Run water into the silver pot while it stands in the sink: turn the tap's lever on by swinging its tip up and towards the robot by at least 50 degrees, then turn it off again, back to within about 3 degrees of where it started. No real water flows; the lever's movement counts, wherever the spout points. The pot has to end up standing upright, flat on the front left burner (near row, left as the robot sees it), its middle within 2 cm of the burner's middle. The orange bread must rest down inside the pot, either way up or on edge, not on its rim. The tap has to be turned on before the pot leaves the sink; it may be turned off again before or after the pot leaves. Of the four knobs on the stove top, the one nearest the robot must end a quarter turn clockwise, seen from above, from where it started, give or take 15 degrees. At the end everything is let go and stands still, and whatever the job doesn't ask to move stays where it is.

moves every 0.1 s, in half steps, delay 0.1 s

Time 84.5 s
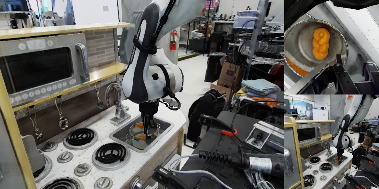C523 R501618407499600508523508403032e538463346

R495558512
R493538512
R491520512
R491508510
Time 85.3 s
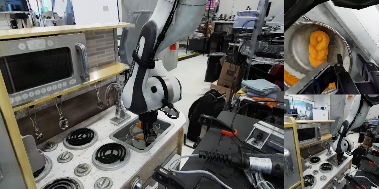C523 R501627408499600507523507403030e537470348

R498502502504500502480
R500502500502500500490
R502502498500500500494
R502502498500500500494
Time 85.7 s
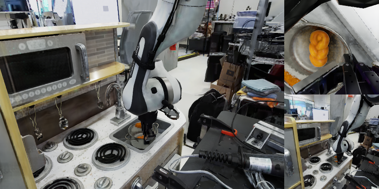C523 R500627409498600509523509403006e536471348

R502502498500500500494
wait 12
R502478498
R502456498
R502416498
R502378498
R501348490
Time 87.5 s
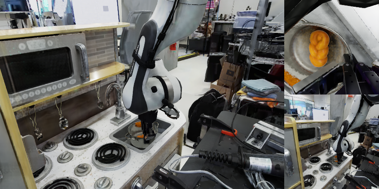C523 R500624409498600509522510403006e537468347

R503332478
R499354446496472496494
R491382415496446494494
R483418385496420494494
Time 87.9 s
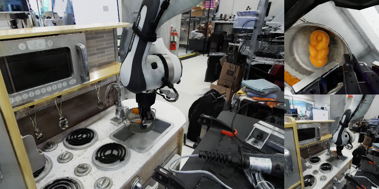C523 R497607409495599511528512405006e539455344

R474444364496406494494
R466458360498398496494
R462462364500396498494
R455462373500394498494
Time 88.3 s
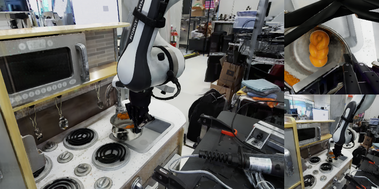C523 R491602390494600507567509427006e541447339

R449462383500394498494
R430464386502398498494
R415466383502404500494
R398470386502408498494
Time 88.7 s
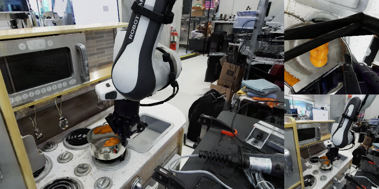C523 R480601371491600502595510470006e541444336

R386474391502410496494
R389480411502420496494
R394488430502428496494
R419502453502442494494
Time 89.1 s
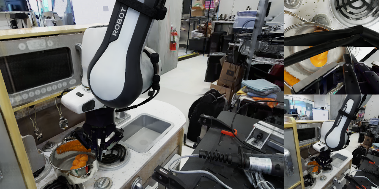C523 R465598354489599499599511509006e538444332

R438514470502452494494
R459528490502468494494
R474534498502480494494
R486532505502488494494
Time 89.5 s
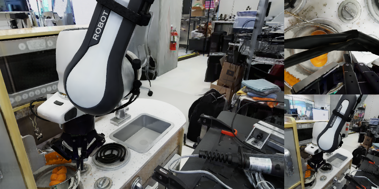C523 R454599346489599496593511534006e534449331

R492524508502492494494
R496514508502494494494
R495508510502494496494
R497506510504494496494
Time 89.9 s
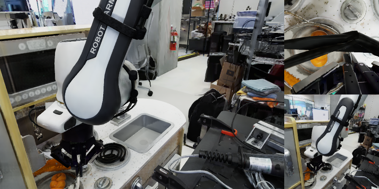C523 R453604346490599495593511535006e532453332

R497506510504494496494
R497502510504494496494
R497500510504496496494
R495498510504496496494
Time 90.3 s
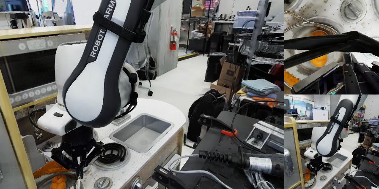C523 R454605345490599495593511535006e531454332

R495498510504496496494
R495498510504496496494
R497498510504496496494
R499498510504496496494
R502498508502496496494
R502498506
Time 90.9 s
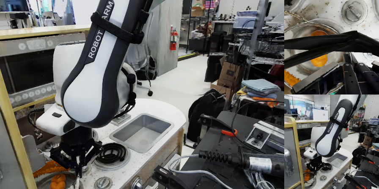C523 R453605346490599496593510536006e531454331

R502498504
hold
hold
hold
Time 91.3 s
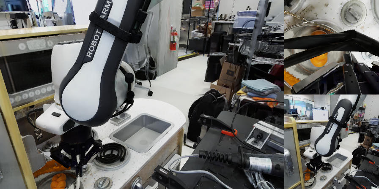C523 R453605347492600497592509538006e531454331

hold
R502500498500500500525
R502500498500500500525
R502500498500500500524
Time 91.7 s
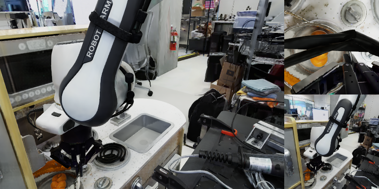C523 R453605347492600497592509538006e531454331

R502500498500500500515
R502500498500500500506
hold
hold
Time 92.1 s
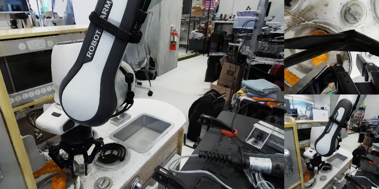C523 R453605347492600497592509538031e531454331

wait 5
R504478498
R506456500
R516438503500514498500
R528422506500526494500
R548434509501556488500
R563452512501580482500
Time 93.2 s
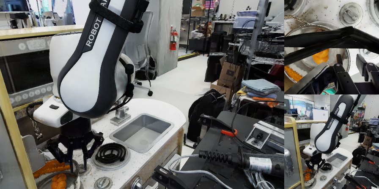C523 R454600348493600498594508532031e532450329

R568478510499588486500
R564494506494588492500
R554502503492578498500
R546504505492568502500
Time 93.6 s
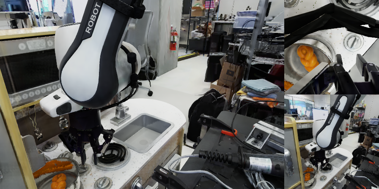C523 R461597350499600499600501498031e533446325

R534500506496554504500
R524496503496544506500
R514490501498530506500
R508486500498520504500
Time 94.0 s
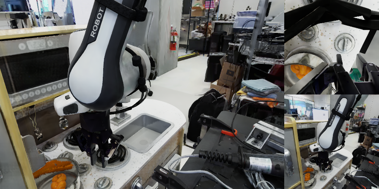C523 R467600351499600497596500471031e533445326

R504484500498512504500
R502484500500510504500
R502486500500510504500
R502486500500508504500
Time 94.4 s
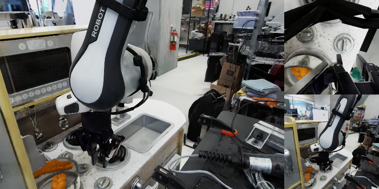C523 R467600351499600497594500466031e534445326

R502488500500506504500
R502490500
R502494500
hold
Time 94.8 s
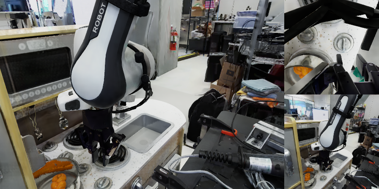C523 R468598351497600497593502463031e534444325

hold
R498504498
R496504498
R496504498
R496504498
R496502498
R496502498
R496502500
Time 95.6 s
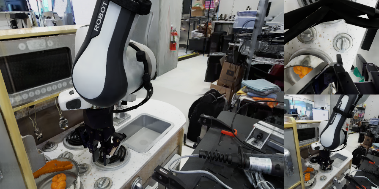C523 R468598351497600497593502463031e535443325

R498504500
R498504502
R498504502
R498504502
R498504502
R498504502
R498504500
R496524502
R496544502
R494566502500498500500
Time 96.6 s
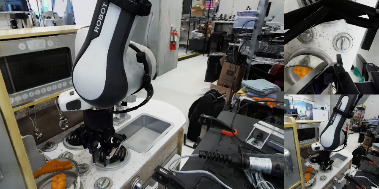C523 R468598351497600496593502463031e535443326

R492580504
R492574506
R490562505500496500500
R490544507
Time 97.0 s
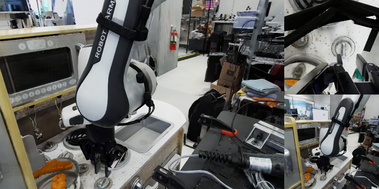C523 R469609350497600496593502462031e531451327

R490530507
R492522506
R494520506
R496514506
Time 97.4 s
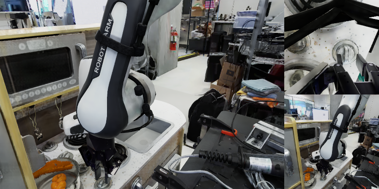C523 R468613350497600496593501462031e529455328

R496510506
R496506506
R496502506
R496500506
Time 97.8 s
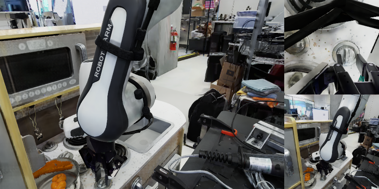C523 R468615350497600496592501462031e528457329

R496500506500494500500
R498502504
hold
hold
hold
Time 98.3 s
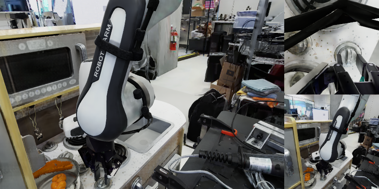C523 R467615351496600496593502464031e528457329

hold
hold
R502498500500500498469
R502498500500500498469
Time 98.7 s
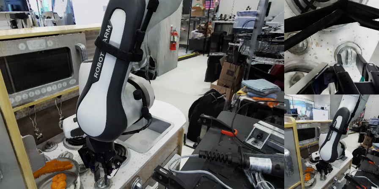C523 R467616351496600496593502464030e528457329

R502498500500500498471
R502498500500500498481
R500498500500502500491
R500498502500502500493
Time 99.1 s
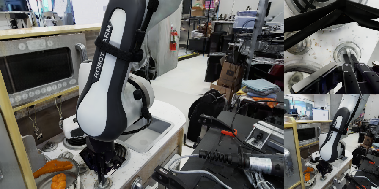C523 R468616351497600496594501465008e528457329

R500498502500502500493
R500498502500502500492
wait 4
R500498502500512500492
R500498502500520500492
R500498502500540498492
R500498502500554498492
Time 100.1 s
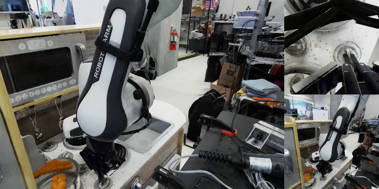C523 R468616351497600496591501459008e528457329

R500498500498574498492
R500498500500588496492
R500498500500596494492
R500498500500600494492
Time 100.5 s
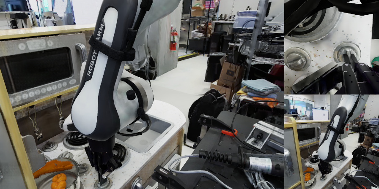C523 R467616350496600494574499433008e528457328

R500498500500602494492
R500498500498604494492
R500498500498600494492
R500498500498598494492
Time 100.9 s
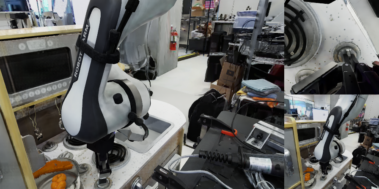C523 R467616350496600495525496403008e525457322

R500498500498588494492
R500498500498578494492
R500498500500564496492
R500498500500554496492
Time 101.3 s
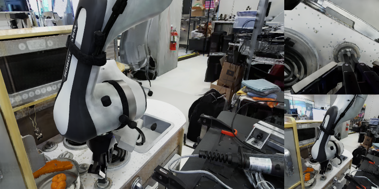C523 R467616351497600495481494402008e523458317

R500498500500540496492
R500498498500530498492
R500498498500518498492
R500498498502512498492
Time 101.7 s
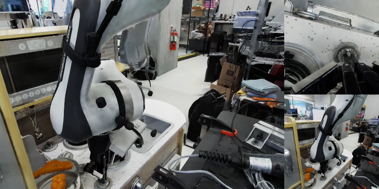C523 R467616351497600495463494407008e522458315

R500498498502506498492
hold
hold
hold
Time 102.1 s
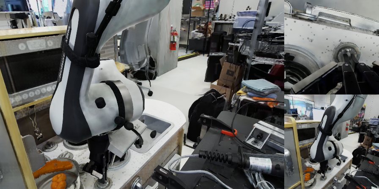C523 R467616351497600495459495409008e522458314

hold
hold
hold
R500498498500500500516
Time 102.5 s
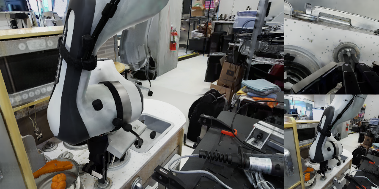C523 R467616351498600496458496409008e521459312

R500498498498500502516
R500498498498500502516
R502498500498500500507
hold
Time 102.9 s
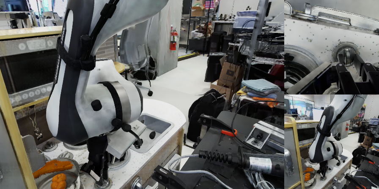C523 R467616350498600496458496409024e521459312

hold
R502498502
R502498502
R502498502
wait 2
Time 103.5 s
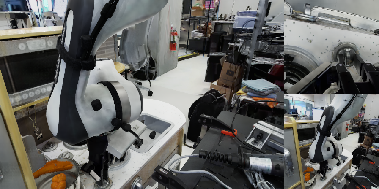C523 R467616350498600496458495410024e521459312

R504476500
R508454498
R514416497
R526386498
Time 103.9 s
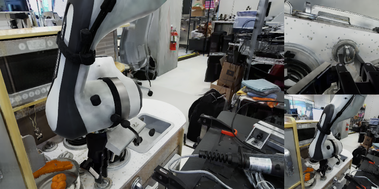C523 R466613351497600495458494410024e523456312

R536376498502498498540
R542376494502498498540
R545402491504498496540
R543426490504498496540
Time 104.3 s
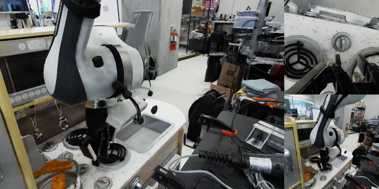C523 R467596352495600494457493410040e528445310

R537458492504498494540
R528480494504498494535
R522494497504500494526
R518500499504500494518
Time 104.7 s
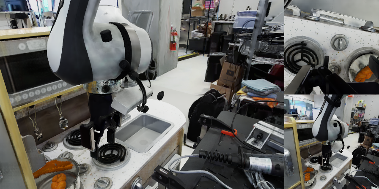C523 R470589351495600494458492409076e533438309

R516500501504500494508
R514500501506500496500
R510498501504502496500
R506498498
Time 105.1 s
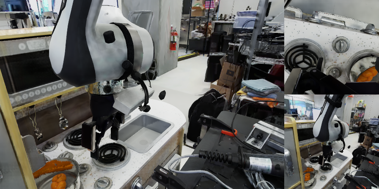C523 R471589351497600494459494409089e533437308

hold
hold
hold
hold
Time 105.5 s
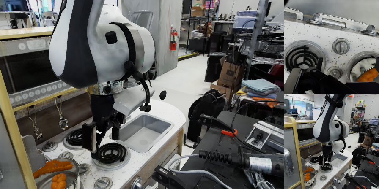C523 R472589350498600495458495409089e533437307

hold
hold
hold
hold
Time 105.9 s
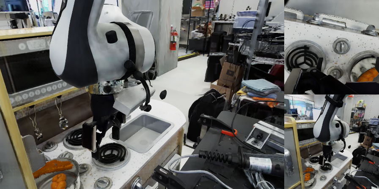C523 R472589351498600495458495409089e533437307

hold
hold
hold
hold
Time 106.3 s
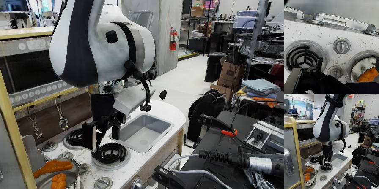C523 R472589351498600496458495409089e533437307

hold
hold
hold
hold
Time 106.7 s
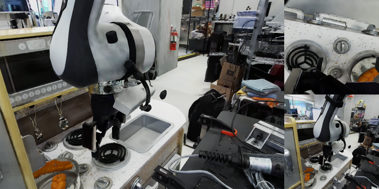C523 R472589351498600496458495409089e533437307

done
